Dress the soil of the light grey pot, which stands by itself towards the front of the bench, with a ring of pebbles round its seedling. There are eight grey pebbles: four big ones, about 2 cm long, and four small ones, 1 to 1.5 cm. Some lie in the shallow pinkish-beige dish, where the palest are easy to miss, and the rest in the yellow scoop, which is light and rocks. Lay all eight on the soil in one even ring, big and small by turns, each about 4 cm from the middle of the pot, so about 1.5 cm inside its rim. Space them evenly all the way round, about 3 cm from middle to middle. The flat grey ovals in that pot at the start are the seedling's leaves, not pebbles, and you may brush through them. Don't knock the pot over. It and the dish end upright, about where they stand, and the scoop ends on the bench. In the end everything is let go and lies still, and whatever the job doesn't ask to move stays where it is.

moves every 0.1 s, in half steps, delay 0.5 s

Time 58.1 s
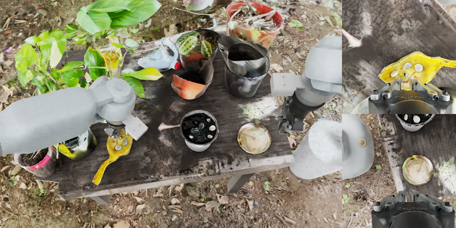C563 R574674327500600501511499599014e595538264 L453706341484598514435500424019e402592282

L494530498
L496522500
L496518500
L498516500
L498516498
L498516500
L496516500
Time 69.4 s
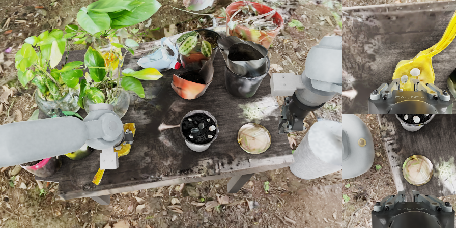C563 R574674327500600501511499599014e595538264 L455715337498596527400500493024e399585278

L500500500500500500490
L500500500500500500490
L500500500500500500490
L500478494
L501458488
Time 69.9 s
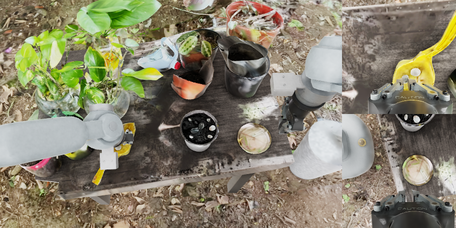C563 R574674327500600501511499599014e595538264 L456715337498596527400500493011e399585278

L511426489500498500490
L520404491500496500490
L546400498502496498490
L563412491500494498490
L573440492
L572462496502498500490
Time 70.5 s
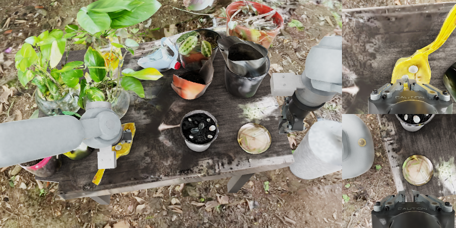C563 R574674327500600501511499599014e595538264 L455709336497596527400499492011e398581276

L569474491
L544484496
L544494496500498498490
L560496493500494500490
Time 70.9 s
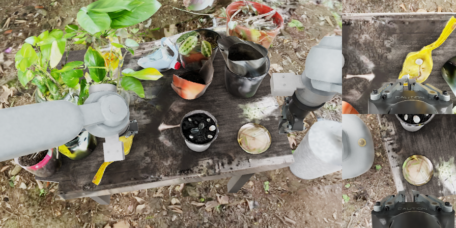C563 R574674327500600501511499599014e595538264 L464690335496596527401500487011e400573274

L576494494
L544496498
L542498498500496498490
L560498497500494498490
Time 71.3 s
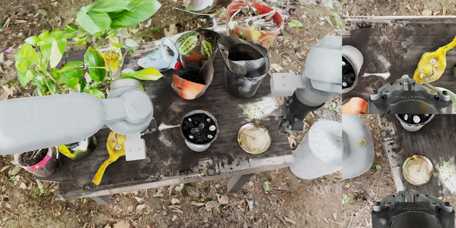C563 R574674327500600501511499599014e595538264 L475686334496596527401500486011e408570279

L576498494500496500490
L544498498
L544498498
L560498497500496500490
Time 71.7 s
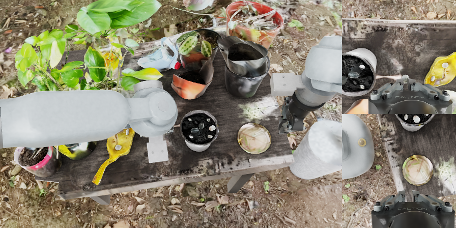C563 R574674327500600501511499599014e595538264 L487685332495596527401500484011e417569285

L577498492500496498490
L546498498
L536506500
L540510498502496500490e531530520
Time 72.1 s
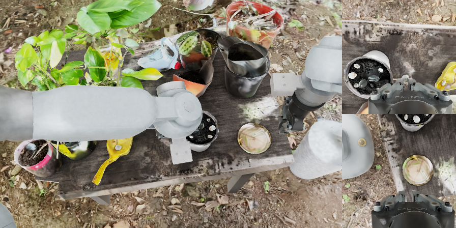C563 R574674327500600501511499599014e595538264 L498685331494596527402499481011e426570290

L544510494e531536520
L538508498500498500490
L530504501
L522504499
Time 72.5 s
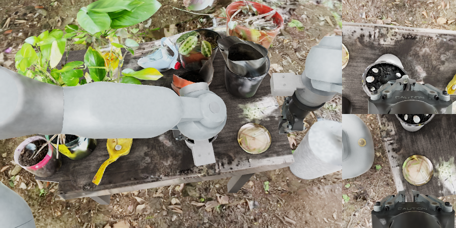C563 R574674327500600501511499599014e595538264 L509685330494596527402500479011e436572294

L510508499
L504512500e496524506
L502514500e492528508
L502514500
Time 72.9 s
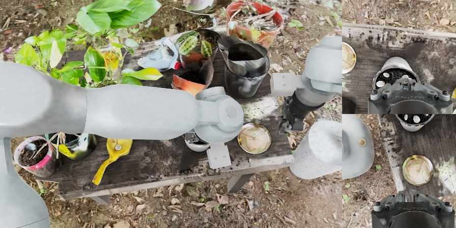C563 R574674327500600501511499599014e595538264 L516688329493596527403499477011e441576297

L502512502
L502510502
L500506502
hold
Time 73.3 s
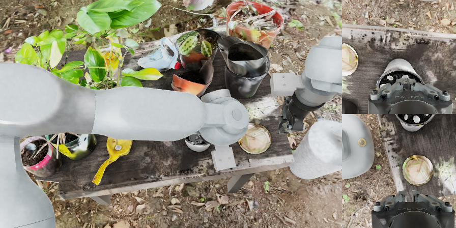C563 R574674327500600501511499599014e595538264 L518690329493596527403499477011e443579298

hold
hold
L500502502500498498518
L500502502500498498518
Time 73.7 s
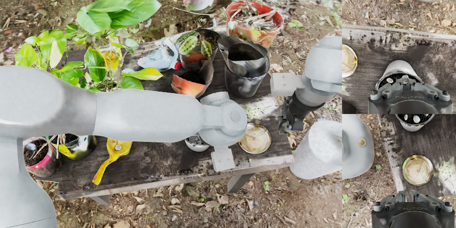C563 R574674327500600501511499599014e595538264 L518692329493596527403500477011e443581299

L500500500500500500514
hold
hold
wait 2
L500484500
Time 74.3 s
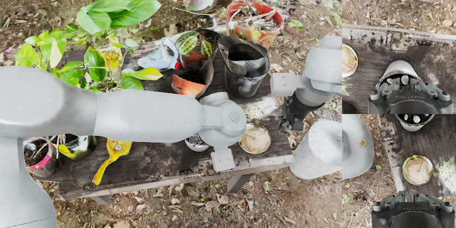C563 R574674327500600501511499599014e595538264 L519692329494596527403500476025e443582299

L500468500
L474468499496494498500
L444476497494488496500
L436482501494486496500
L436492497492488496500
L432498497492488496500
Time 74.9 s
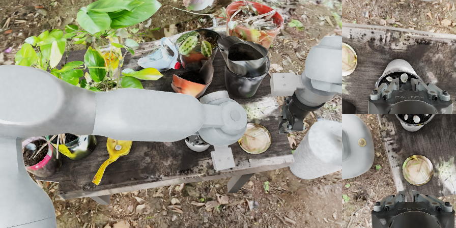C563 R574674327500600501511499599014e595538264 L518690330493596527403500476027e441581298

L428502498492488498500
L456502498496494498500e471486483
L454502498496492498500e471484481
L440500497494490498500
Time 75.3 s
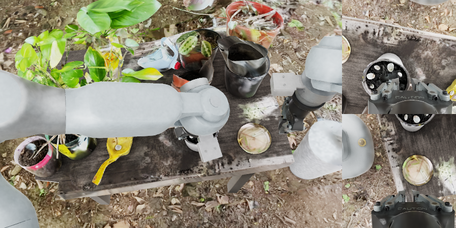C563 R574674327500600501511499599014e595538264 L508685330494597523405501468027e432578295

L426504500492486498500
L456502498494492498500
L454502498496492498500
L440502499494488498500
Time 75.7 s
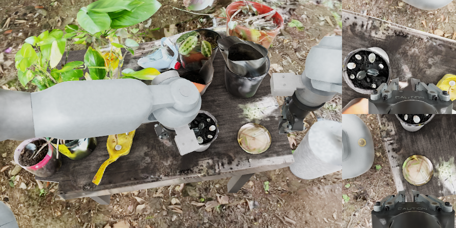C563 R574674327500600501511499599014e595538264 L496685331494598519408502461027e421577290

L426504498492486496500
L454502500496492498500
L454506502496490498500e477492479
L442512501494490496500e471496473
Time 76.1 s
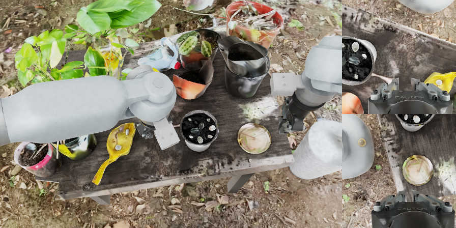C563 R574674327500600501511499599014e595538264 L484685331495599515411502454027e412577285

L426516504494486498500
L454512502496490498500
L464522500496490498500
L454538500494488496500
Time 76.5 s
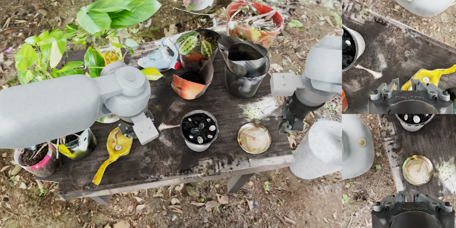C563 R574674327500600501511499599014e595538264 L473686331496599511415502448028e404578279

L444546499492488496500
L462530502496492498500
L482530501498492500500
L492534500496492498500
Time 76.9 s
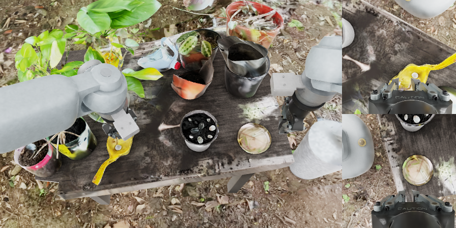C563 R574674327500600501511499599014e595538264 L461688332497600508419502441028e398579275

L490536498496494498500
L492526502498496498500
L494522500498496500500
L494518500
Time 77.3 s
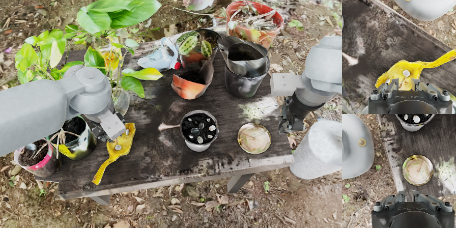C563 R574674327500600501511499599014e595538264 L453695332499600504423501436028e395582273

L496516500498496500500
L496516500
L498516500498496498500
L498516500
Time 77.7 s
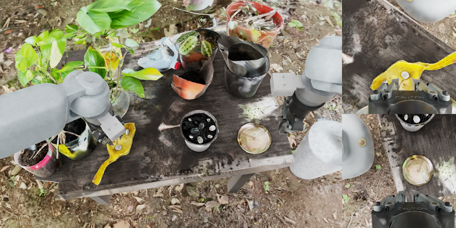C563 R574674327500600501511499599014e595538264 L452701332500600502426501433028e395585274

L498510500
L498504498
hold
hold
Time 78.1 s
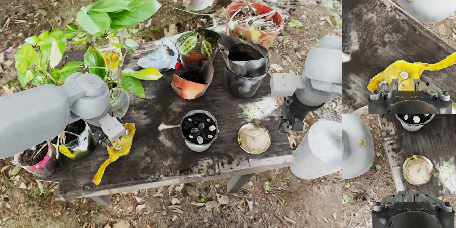C563 R574674327500600501511499599014e595538264 L451704332500600501428500431028e396587274

hold
L500516498
L500528500
L498530498
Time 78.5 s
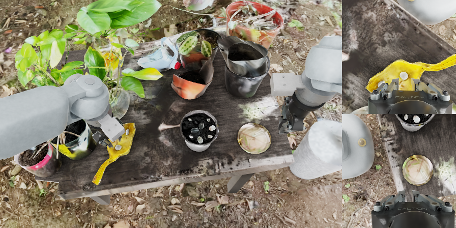C563 R574674327500600501511499599014e595538264 L451706332500600500428500430028e396588275

L500522502
L500518502
L500516502
L498514500
L498514500
L498516500
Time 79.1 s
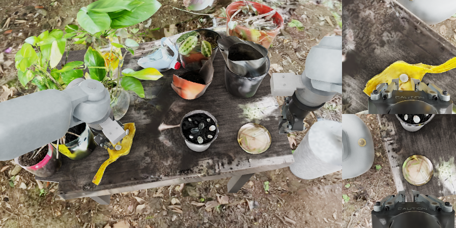C563 R574674327500600501511499599014e595538264 L451711331501600500428501430028e396589276

L500510502
hold
hold
hold
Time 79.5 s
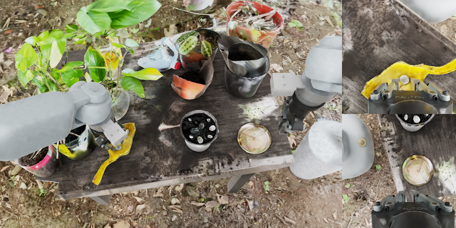C563 R574674327500600501511499599014e595538264 L451714331501600500428501430028e397591277

hold
hold
hold
hold
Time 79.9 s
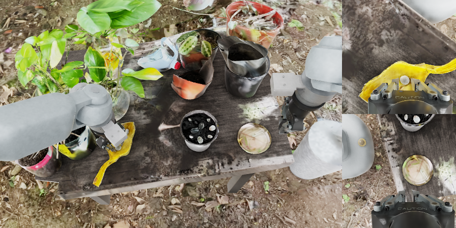C563 R574674327500600501511499599014e595538264 L451715332501600500428500430028e397591277

L500500500500500500472
L500500500500500500472
L500500500500500500484
L500500500500500500486
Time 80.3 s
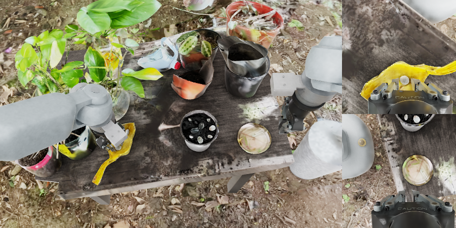C563 R574674327500600501511499599014e595538264 L450715332500600500428500430028e397592277

L500500500500500500486
L500500500500500500486
L500478500
L500456500
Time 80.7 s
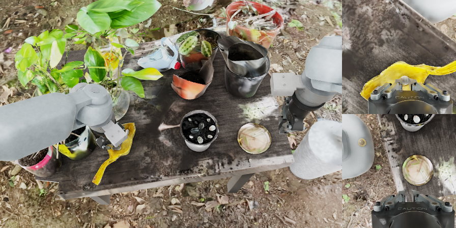C563 R574674327500600501511499599014e595538264 L450715332500600500428500430015e397591277

L508424500500492500490
L516404499500484500490
L540404506502482498490
L556416505500482498490
L566440505500486500490
L568460509500488500490
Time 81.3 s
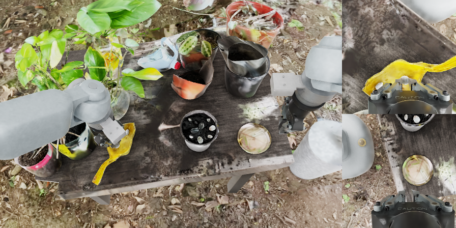C563 R574674327500600501511499599014e595538264 L450709332500600500430500429015e397589276

L562472505500488500490
L564480509500488500490
L570488507500488500490
L568492509500488500490
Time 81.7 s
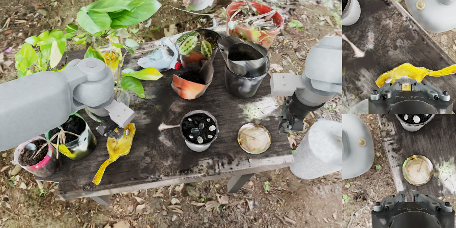C563 R574674327500600501511499599014e595538264 L458691333500600500440500420015e398582276

L568496509500488498490e553484531
L570498511500486498490e557484531
L562498511500488502490
L564498511500488500490
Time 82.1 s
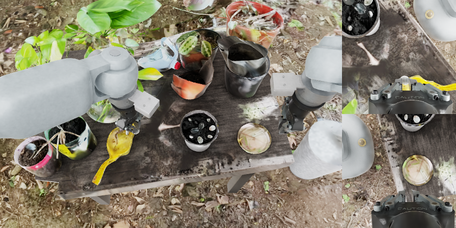C563 R574674327500600501511499599014e595538264 L472686334500600500449500414015e406579282

L570498511502486500490
L568498511502488500490
L562504507500490498490e559488519
L550510508500490498490e553486515
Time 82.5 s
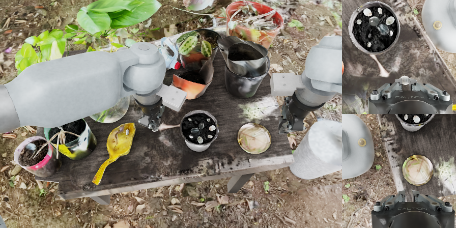C563 R574674327500600501511499599014e595538264 L486686336500600499457500410015e417578288

L532510510500490502490
L526510507500492502490
L524508505500494500490
L518502503e524486501
